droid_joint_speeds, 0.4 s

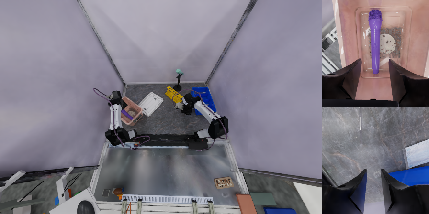R joints 21 81 63 -63 -10 -58, 233 -211 123, 8 22 -97, 99 -17 5, 27. L joints 17 70 67 -57 -19 -28, 247 423 199, 35 45 -82, 78 -63 -1, 50. Camera -164 12 955, 49 4 -87, 1 -100 -4

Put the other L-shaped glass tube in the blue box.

[0.33, 0.17, -0.19, 0.35, 0.03, 0.38, 0.67, 0.00, 0.00, 0.00, 0.00, 0.00, 0.00, 0.42]
